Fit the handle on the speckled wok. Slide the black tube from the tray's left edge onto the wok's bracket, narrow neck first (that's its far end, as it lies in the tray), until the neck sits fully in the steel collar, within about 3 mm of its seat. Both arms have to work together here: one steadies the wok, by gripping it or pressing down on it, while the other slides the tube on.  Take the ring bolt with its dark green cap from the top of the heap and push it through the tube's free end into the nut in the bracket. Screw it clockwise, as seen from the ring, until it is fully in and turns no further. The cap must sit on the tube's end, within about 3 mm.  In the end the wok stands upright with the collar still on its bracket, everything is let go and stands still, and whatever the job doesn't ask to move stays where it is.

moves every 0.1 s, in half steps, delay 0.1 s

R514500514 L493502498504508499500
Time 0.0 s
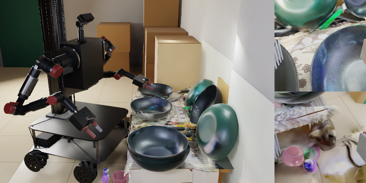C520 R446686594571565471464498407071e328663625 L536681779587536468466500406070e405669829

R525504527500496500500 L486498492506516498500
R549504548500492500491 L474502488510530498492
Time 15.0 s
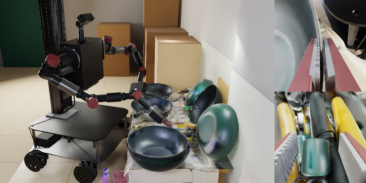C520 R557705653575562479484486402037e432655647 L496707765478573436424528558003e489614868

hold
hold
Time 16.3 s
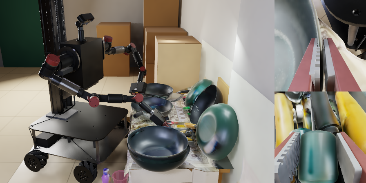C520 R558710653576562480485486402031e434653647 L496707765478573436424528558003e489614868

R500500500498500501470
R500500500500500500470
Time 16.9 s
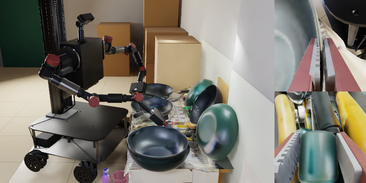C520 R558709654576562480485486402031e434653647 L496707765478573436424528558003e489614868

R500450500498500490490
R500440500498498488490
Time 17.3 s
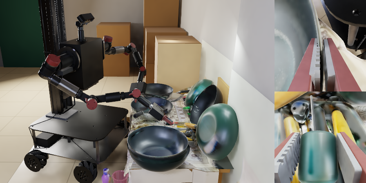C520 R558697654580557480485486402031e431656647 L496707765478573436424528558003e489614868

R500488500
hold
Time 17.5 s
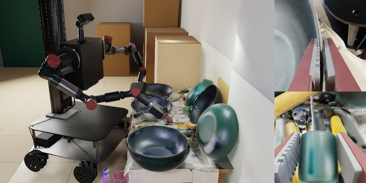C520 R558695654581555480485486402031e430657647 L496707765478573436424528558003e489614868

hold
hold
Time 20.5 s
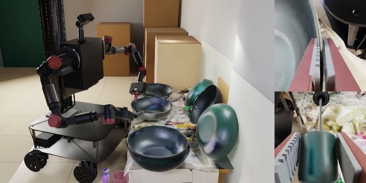C520 R487688650532558575592500460031e397668596 L496707765478573436424528558003e489614868

R520510544496504501490
R526512548492510503490
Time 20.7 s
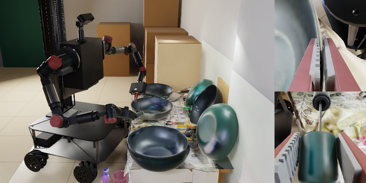C520 R489689654533559574591500459031e398669598 L496707765478573436424528558003e489614868

R524514549483506506490
R522516547476500511490
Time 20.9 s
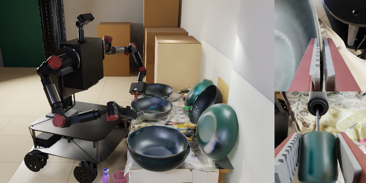C520 R492691660534562570590500456031e401669601 L496707765478573436424528558003e489614868

R519514540474498511490
R516512532476500509490
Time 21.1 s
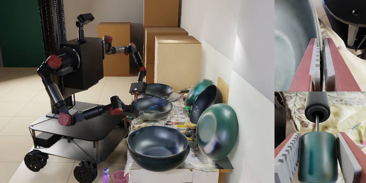C520 R494692665531570564590500456031e407668604 L496707765478573436424528558003e489614868

R514510527481500507490
R512508521485500505490
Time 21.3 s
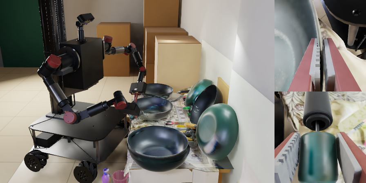C520 R496694668529576558590499456031e413666606 L496707765478573436424528558003e489614868

R508504516492500503490
R505500515
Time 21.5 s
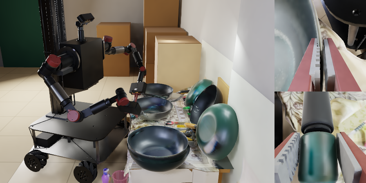C520 R497694670528579555590499456031e416665608 L496707765478573436424528558003e489614868

R503500508
hold
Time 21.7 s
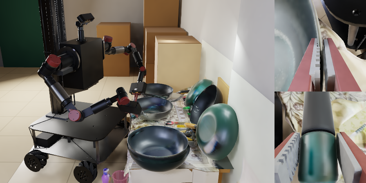C520 R497694671527579554590499456031e417665609 L496707765478573436424528558003e489614868

hold
hold
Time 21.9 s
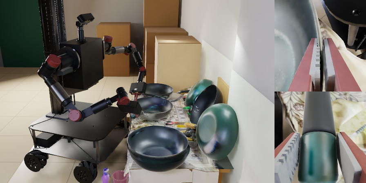C520 R497694671527579554590499457031e417665609 L496707765478573436424528558003e489614868

R502500499500500500514
R500500500500500500512
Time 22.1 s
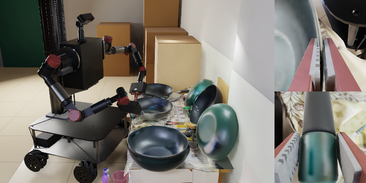C520 R497694671527579554590499456032e417665609 L496707765478573436424528558003e489614868

R500500500500500500509
hold
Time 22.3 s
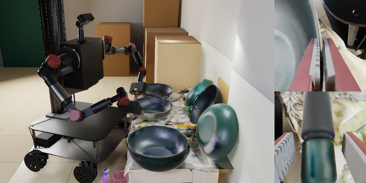C520 R497694671527579554590499456043e417665609 L496707765478573436424528558003e489614868

hold
hold
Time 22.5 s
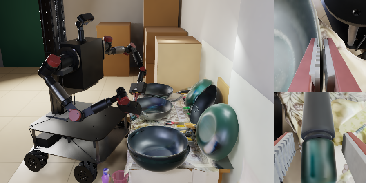C520 R497694671527579554590499456043e417665609 L496707765478573436424528558003e489614868

R499500496501496491500
R497500492504492482500
R493502486509484467500
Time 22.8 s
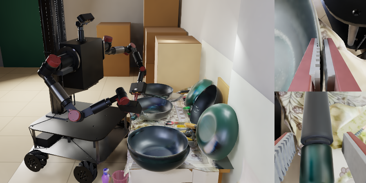C520 R497694672530577556591495459043e415666608 L496707765478573436424528558003e489614868

R490504478512478457500
R489502476513478453500
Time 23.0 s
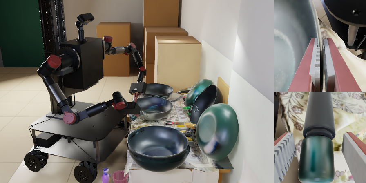C520 R497694670536570561592483466043e408669606 L496707765478573436424528558003e489614868

R487504475514478450500
R487504477514478452500
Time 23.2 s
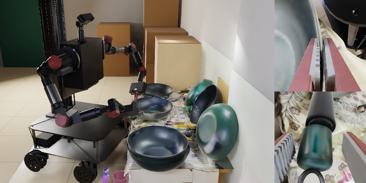C520 R495694668542560568590466474043e398671603 L496707765478573436424528558003e489614868

R487502477515478454500
R485500478515478454500
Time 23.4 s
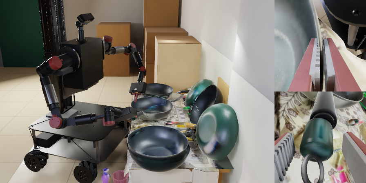C520 R494694665546548575584450480043e391673603 L496707765478573436424528558003e489614868

R487498477514478452500
R488498479514478452500
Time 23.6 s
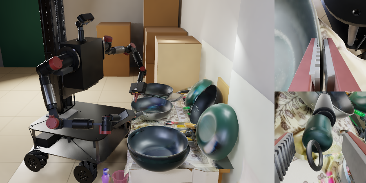C520 R493694662547535581575435484043e388674604 L496707765478573436424528558003e489614868

R488498479514478452500
R494500483511484466500
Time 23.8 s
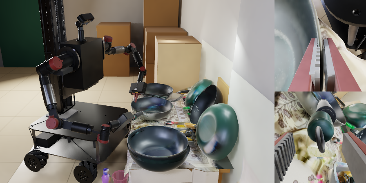C520 R491695659545523586563423487043e388674605 L496707765478573436424528558003e489614868

R498500488507490478500
R501498504505496490488
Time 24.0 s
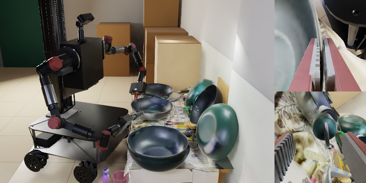C520 R490695658542515589555417488043e391674606 L496707765478573436424528558003e489614868

R508498516502500499488
R507500512500500500495
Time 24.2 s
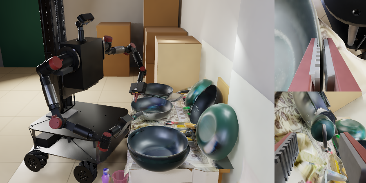C520 R491695659542512590552416487035e392674607 L496707765478573436424528558003e489614868

hold
hold
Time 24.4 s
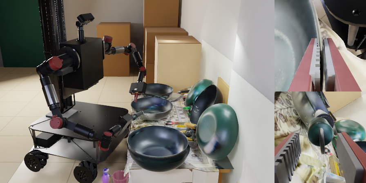C520 R491694660541512590552416487033e393674607 L496707765478573436424528558003e489614868

hold
hold
R501500504500500500491
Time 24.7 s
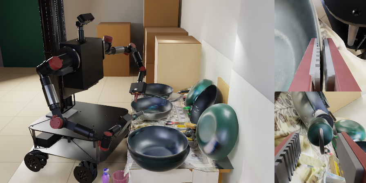C520 R491694660542512590552416487033e393674608 L496707765478573436424528558003e489614868

R505498509500500500491
R507498512498498501488
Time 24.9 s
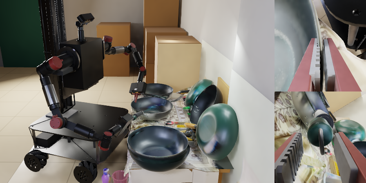C520 R492694660542512590552416487027e393674608 L496707765478573436424528558003e489614868

R507498512498498501491
R505500507500500500480
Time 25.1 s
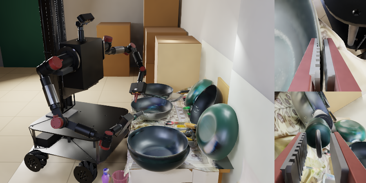C520 R492694661541512590553416488019e394674608 L496707765478573436424528558003e489614868

R501500502500500500482
R500500500500500500492
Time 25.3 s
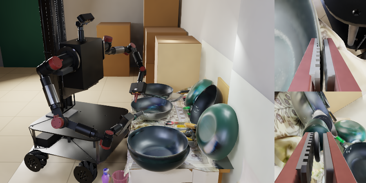C520 R493694662541513590552416488006e394674608 L496707765478573436424528558003e489614868

hold
hold
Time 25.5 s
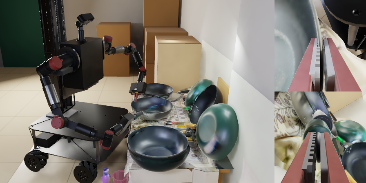C520 R493694662541513590552416488004e394674608 L496707765478573436424528558003e489614868

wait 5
R500490500492502503497
R500482500488502507497
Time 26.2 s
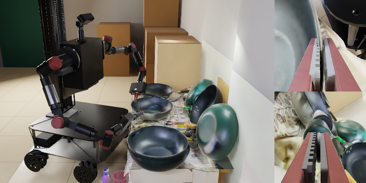C520 R493694662541514590553416489004e394674608 L496707765478573436424528558003e489614868

R497480499489502517497
R498476501491506527497
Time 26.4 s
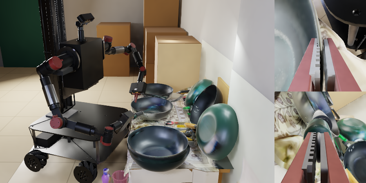C520 R493692663541519589557418492004e393674607 L496707765478573436424528558003e489614868

R501482504494506525497
R504490505502506523497
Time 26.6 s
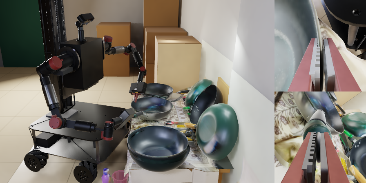C520 R493689663541526587565424492004e392673605 L496707765478573436424528558003e489614868

R504500505504504511497
R502506506504500501497
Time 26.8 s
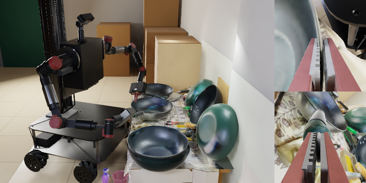C520 R493689663541528587570429490004e393673604 L496707765478573436424528558003e489614868

R501506504
R501508504504500499497
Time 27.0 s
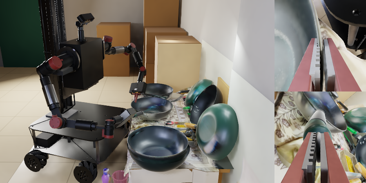C520 R493689664540527587570429490004e393673605 L496707765478573436424528558003e489614868

R501504502507502506497
R500500500507504514497
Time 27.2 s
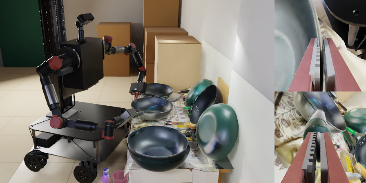C520 R494690664541526588570430488004e393673605 L497707765478573436424528558003e489614868

R500500500513508525497
R500500500517512536497
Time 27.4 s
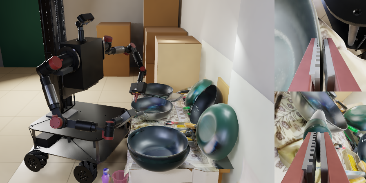C520 R494690663541526588575436484004e393673605 L497707765478573436423528558003e489614868

R500500500526516561497
R502500499536520581497
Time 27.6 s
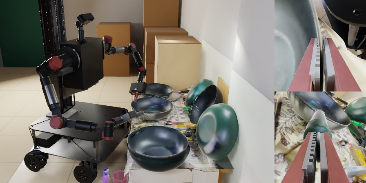C520 R494690664541525588584453474004e393674606 L497707765478573436423528558003e489614868

R502500499538522582497
R503500501538522580497
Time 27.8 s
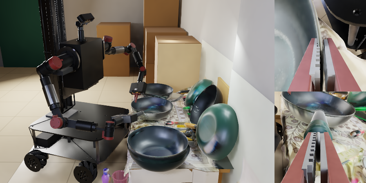C520 R494690663541525588591486462004e394674606 L497707765478573436423528558003e489614868

R502500499534520577497
R500500500531518572497
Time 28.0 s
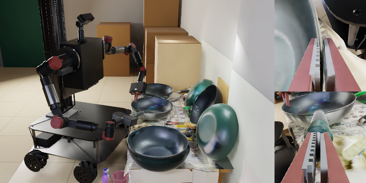C520 R494690663540525588587520454004e394674607 L497707765478573436423528558003e489614868

R501500502525514557497
R500500500520512544497
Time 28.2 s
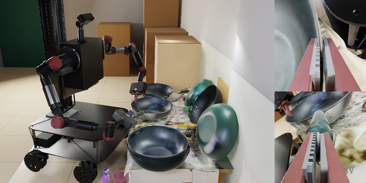C520 R494690663540525588575546453004e395674607 L497707765478573436423528558003e489614868

R500500500511508526497
R500500500504502511500
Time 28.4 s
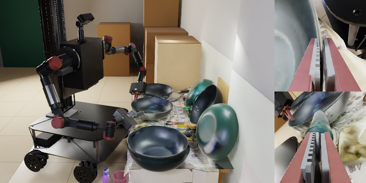C520 R494690663540525588568556453005e395673608 L497707765478573436423528558003e489614868

R500500500502500506500
R501500502502502506500
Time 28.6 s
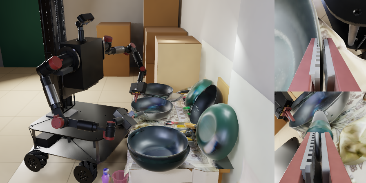C520 R495689663540525588568557453005e395673608 L497707765478573436423528558003e489614868

R500500500502502506496
R500500500502502506496
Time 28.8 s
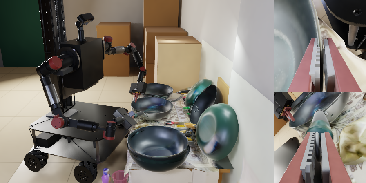C520 R495689663539526588567557453005e396673608 L497707765478573436423528558003e489614868

hold
R500500500501500504520 L500500500500500500521
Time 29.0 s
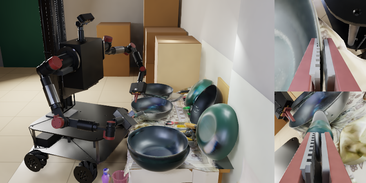C520 R495689663540526588567558453005e396673608 L497707765478573436423528558003e489614868

R500500500501500502520 L500500500500500500521
R500500500497498492512 L500500500500500500514
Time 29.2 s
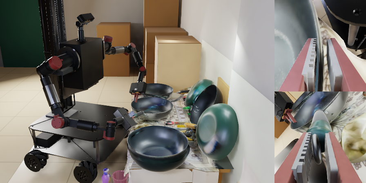C520 R494690663539526588563562454017e396673608 L497707765478573436424528558015e489614868

hold
hold
